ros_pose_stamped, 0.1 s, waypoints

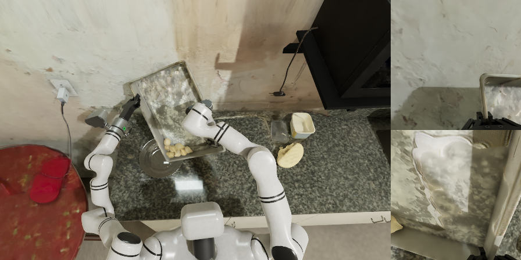R 403 -90 212, 20 -30 -93, 21 -92 34, 8. L 594 264 288, 95 -30 -12, -19 -81 55, 8. Camera -22 25 1071, 49 -1 -87, -3 -100 -1
right_pose: {position: {x: 0.4034, y: -0.0895, z: 0.2119}, orientation: {x: 0.976, y: 0.119, z: 0.081, w: 0.166}}
right_gripper: {position: 0.0083}
left_pose: {position: {x: 0.5943, y: 0.2637, z: 0.2876}, orientation: {x: 0.742, y: 0.106, z: 0.597, w: 0.287}}
left_gripper: {position: 0.0080}

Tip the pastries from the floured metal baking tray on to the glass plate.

right_pose: {position: {x: 0.4261, y: -0.0746, z: 0.2150}, orientation: {x: 0.959, y: 0.152, z: 0.132, w: 0.200}}
right_gripper: {position: 0.0000}
left_pose: {position: {x: 0.5858, y: 0.2950, z: 0.2817}, orientation: {x: 0.699, y: 0.143, z: 0.636, w: 0.294}}
left_gripper: {position: 0.0000}
